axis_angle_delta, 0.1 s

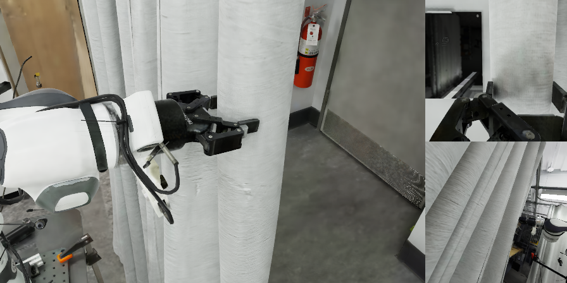R 540 -187 616, 97 17 -17, -17 99 -1, 74. Camera 331 -636 962, 26 73 -64, 94 -34 0

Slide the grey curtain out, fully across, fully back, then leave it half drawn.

position: 0.1 -1.1 -0.1; rotation: 0.34 0.15 -0.93 1.0; gripper: 3.5
